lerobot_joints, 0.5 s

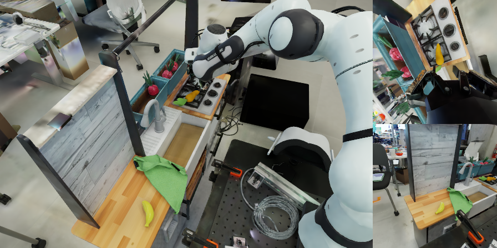R joints -53 60 15 -81 -19 157 -100, 607 -499 160, 27 -15 -95, -89 33 -31, 54. Camera 245 361 914, 29 -60 -74, -90 -43 0
{"j1.pos": -53.0, "j2.pos": 60.5, "j3.pos": 15.5, "j4.pos": -80.9, "j5.pos": -18.8, "j6.pos": 156.9, "j7.pos": -100.0, "grip.pos": 64}

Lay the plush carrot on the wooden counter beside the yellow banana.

{"j1.pos": -51.6, "j2.pos": 68.2, "j3.pos": 15.7, "j4.pos": -70.6, "j5.pos": -19.2, "j6.pos": 153.3, "j7.pos": -102.7, "grip.pos": 65}
